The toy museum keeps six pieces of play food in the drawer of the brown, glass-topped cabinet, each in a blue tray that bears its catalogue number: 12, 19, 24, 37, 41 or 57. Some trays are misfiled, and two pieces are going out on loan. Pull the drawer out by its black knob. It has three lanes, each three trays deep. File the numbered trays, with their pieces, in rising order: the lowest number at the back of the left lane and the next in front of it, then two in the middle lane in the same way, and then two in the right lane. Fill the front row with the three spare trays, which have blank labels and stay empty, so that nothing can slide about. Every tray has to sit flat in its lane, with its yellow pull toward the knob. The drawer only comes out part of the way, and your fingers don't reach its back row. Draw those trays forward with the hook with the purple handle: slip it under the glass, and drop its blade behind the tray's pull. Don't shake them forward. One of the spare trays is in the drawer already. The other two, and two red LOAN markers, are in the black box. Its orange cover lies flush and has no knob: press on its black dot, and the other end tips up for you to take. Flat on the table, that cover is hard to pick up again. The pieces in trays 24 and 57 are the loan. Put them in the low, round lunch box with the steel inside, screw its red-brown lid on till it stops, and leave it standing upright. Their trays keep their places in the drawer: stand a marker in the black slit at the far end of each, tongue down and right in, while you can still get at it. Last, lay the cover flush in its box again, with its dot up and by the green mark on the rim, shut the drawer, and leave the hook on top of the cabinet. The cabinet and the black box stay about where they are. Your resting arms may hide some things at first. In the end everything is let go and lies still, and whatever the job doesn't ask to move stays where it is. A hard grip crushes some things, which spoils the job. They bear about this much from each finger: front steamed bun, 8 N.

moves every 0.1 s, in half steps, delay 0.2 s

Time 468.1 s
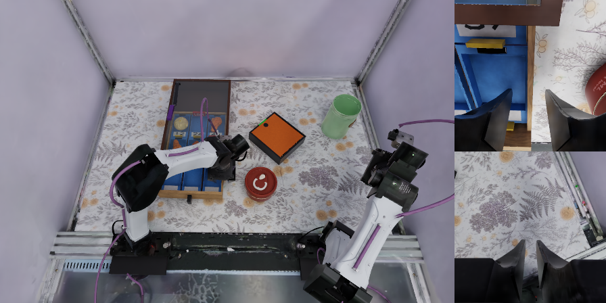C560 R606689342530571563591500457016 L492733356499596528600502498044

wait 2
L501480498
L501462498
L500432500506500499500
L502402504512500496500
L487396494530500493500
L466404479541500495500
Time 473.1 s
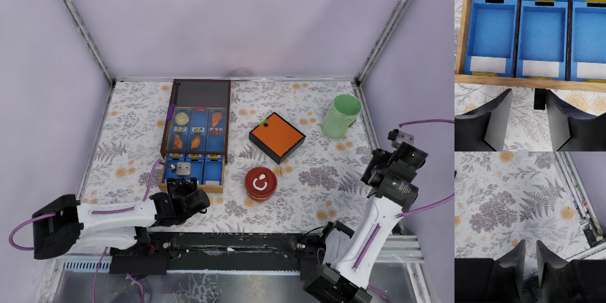C560 R606689342530571564590500457016 L461727346496557582600503502044

L528496591500514496500
L527488588502514497500
L526484571503512495500
L526480564505510496500
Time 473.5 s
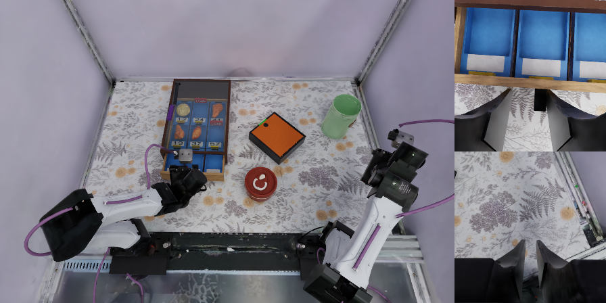C560 R606689342530571564590500457016 L461729358496559581600503502044

L526480556506510494500
L526478559505508492500
L525474554506506490500
L525472551509504489500
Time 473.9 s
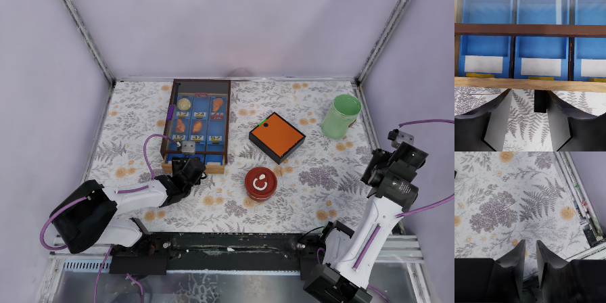C560 R606689342530571564590500457016 L462730365497561580600506500044

L525472547509504489500
L525472547509504489500
L524470544510502488500
L524468544510502488500
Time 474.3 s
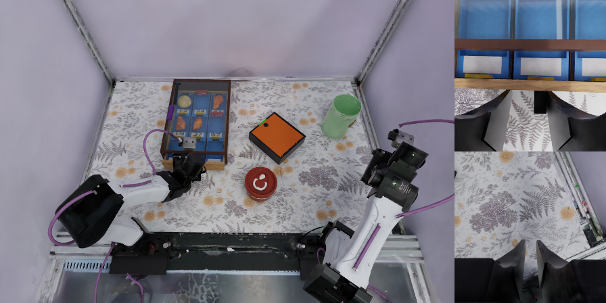C560 R606689342530571564590500457016 L462731368497562579600506498044

L523468545510502488500
L524468548510502488500
L523468545513502487500
L525468539513502487500
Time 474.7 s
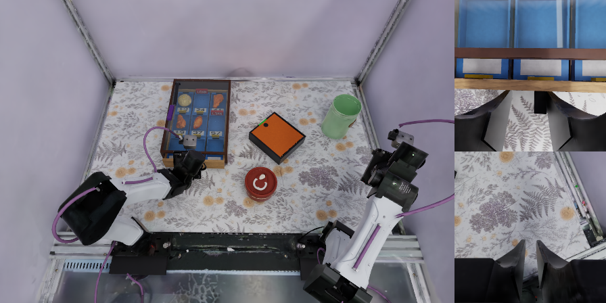C560 R606689342530571564590500457016 L462731370497562578600507498044

L524468534513502487500
L524468534513502487500
L524468534513502487500
L524468534513502487500
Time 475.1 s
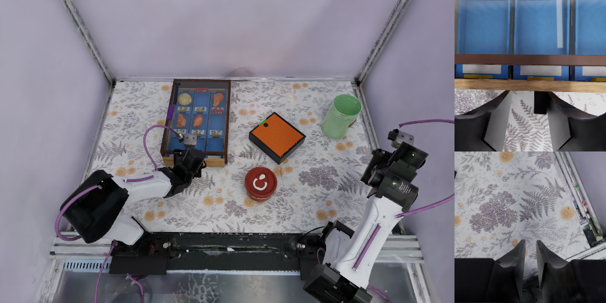C560 R606689342530571564590500457016 L462731372497562578600507498044

L523468531511502486500
L522468528512500489500
L523468524512500489500
L522470521512500489500
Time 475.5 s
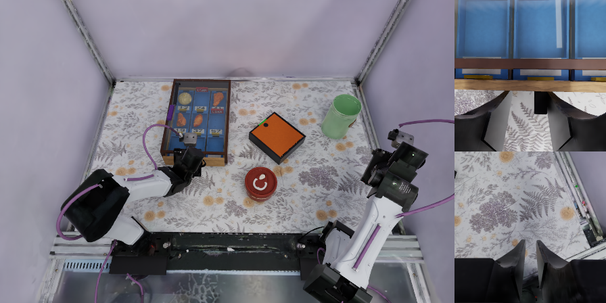C560 R606689342530571564590500457016 L462731373498562578600506497044

L520474517511500490500
L516480512508500491500
L510486506506500494500
L507492504
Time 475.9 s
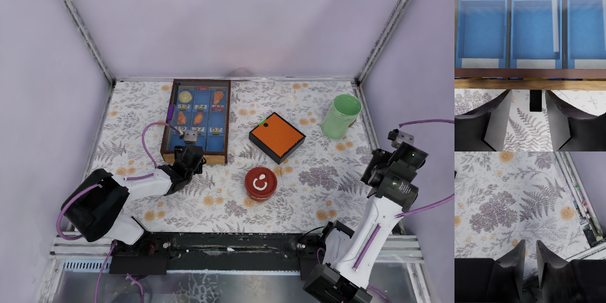C560 R606689342530571564590500457016 L464729375500560580600504497044

L507490504
R500500500500500500540 L506488490503500495514
R500500500500500500540 L507486474503500495514
R500500500500500500540 L505476454503500495513
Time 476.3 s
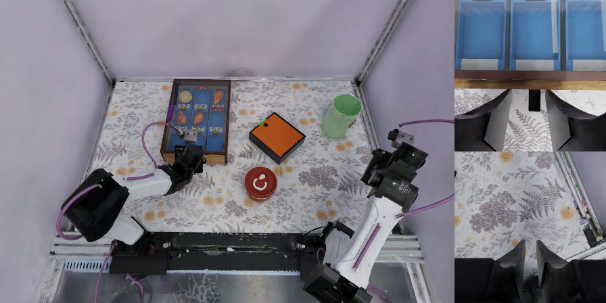C560 R606689342530571564590500457021 L464729375500559580600504497045

R500500500500500500533 L502472437
R500500500500500500529 L489464427
R500500500500500500516 L472474421485496512500
L460496428477496521500
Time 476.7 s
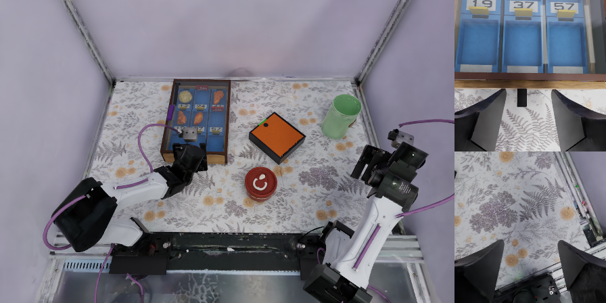C560 R606689342530571564590500457079 L469718374506551586600495496059

L447494431473496523500
L432498429471496524500
L427504428470498526500
L411510427468498525500
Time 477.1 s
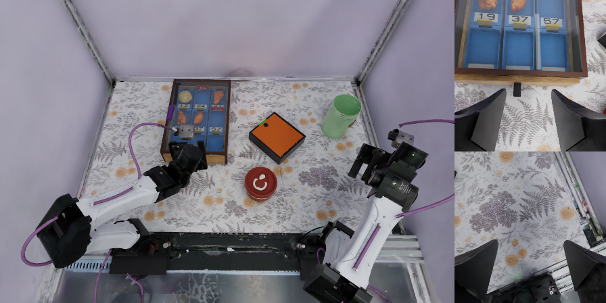C560 R606689342530571564590500457087 L469706370506548587600491498059

L399522427465496525500
L384532425462496526500
L413544431463502524500
L422544429462506523500
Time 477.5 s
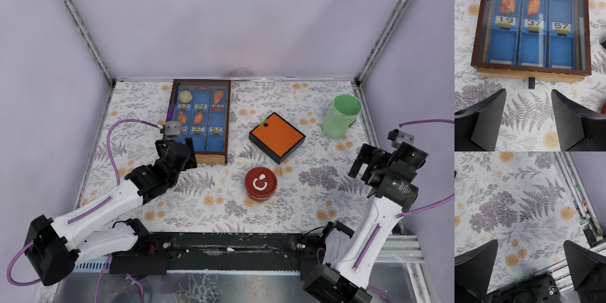C560 R606689342530571564590500457087 L459697366502549587600491503059

L423544428460508522500
L410536425458508521500
L405524421461508518506
L412524418459510517506
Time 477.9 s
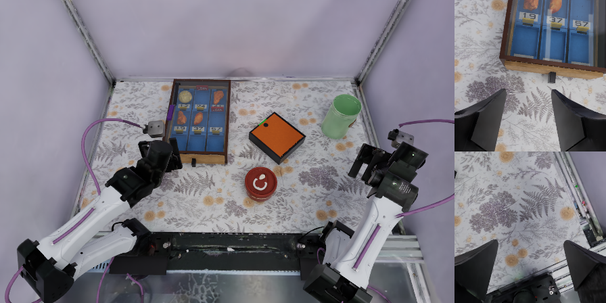C560 R606689342530571564590500457087 L448694362497552585599492508059

L419534418454512516500
L450550426455516514500
L463550427456518510514
L475554430455522507514
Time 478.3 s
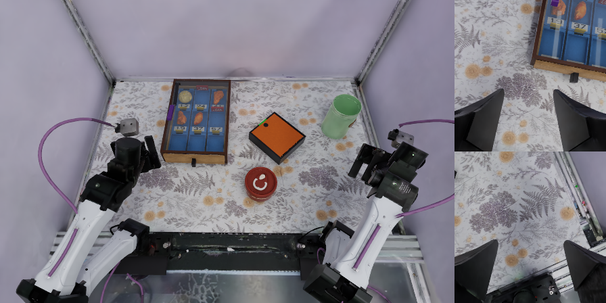C560 R606689342530571564590500457087 L432686358490553584599494515064

L472544432459518505510
L476540437463516503500
L491544440464520501500
L504550446465520499500
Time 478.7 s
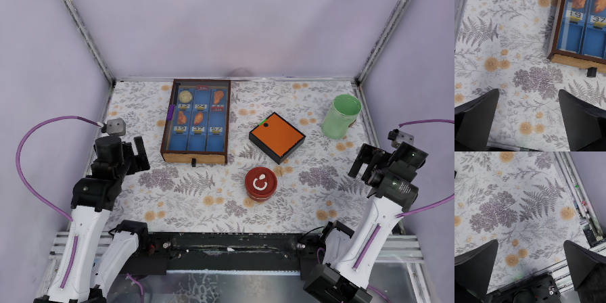C560 R606689342530571564590500457087 L423685355487558581599499517078

L509550449466518498509
L512548451467518496509
L507546452468514494506
L505546454469514492500
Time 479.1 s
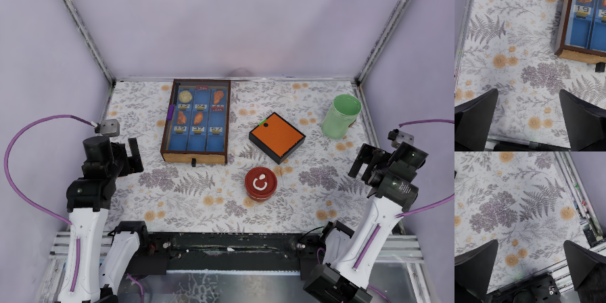C560 R606689342530571564590500457087 L419684352487560579599502515083

L510548454469514492500
L513550456468516491500
L521550459469516490500
L526552462470516491500
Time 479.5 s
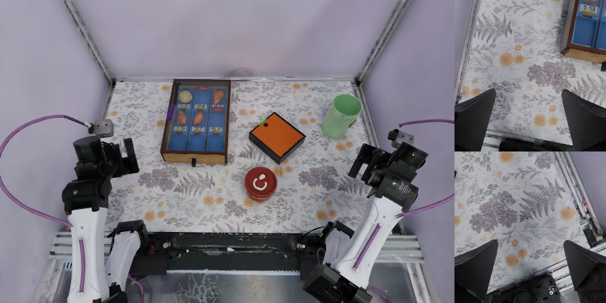C560 R606689342530571564590500457087 L416682351486560578599503516086

L531554463471514489500
L531554463471514489500
L528554463471512489500
L528554463471512489500
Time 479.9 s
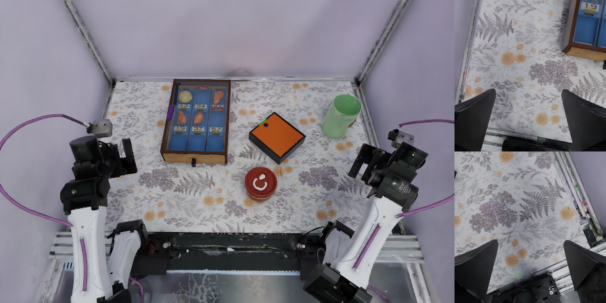C560 R606689342530571564590500457087 L415682351486561578599503515086

L524552466473510490500
L519546470476508492500
L514540474480506494500
L508532479485502498500
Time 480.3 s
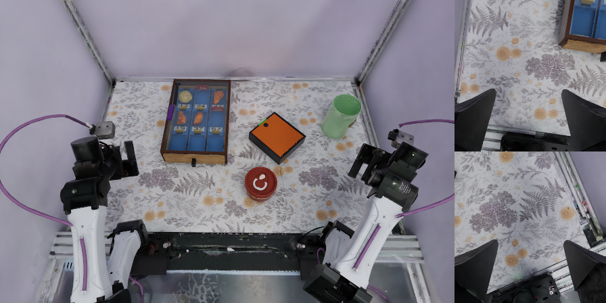C560 R606689342530571564590500457087 L417684349490565575599502512086

L504522486489500498500
L499510494
L496502500
L496498502
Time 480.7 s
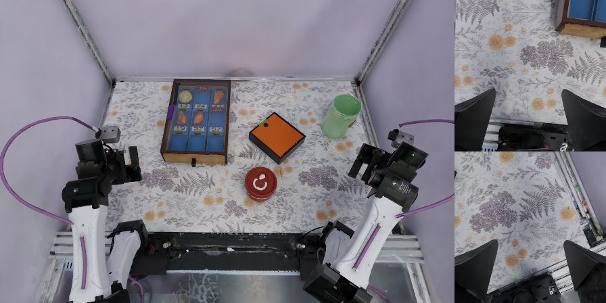C560 R606689342530571564590500457087 L419689346494571570600500509086

L496498502
L496498502
L496498502
L496498502
L496498502
L498498503
L498496503
L498496503
L498496503
L498496503
L498496503
L499496502
L499498502
L499498502
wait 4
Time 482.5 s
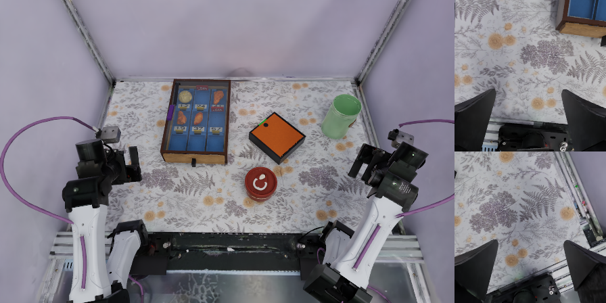C560 R606689342530571564590500457087 L419689346494571570600500509086

hold
hold
hold
hold
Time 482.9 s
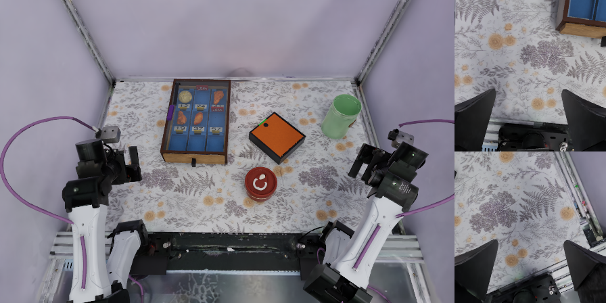C560 R606689342530571564590500457087 L419689346494571570600500509086

done
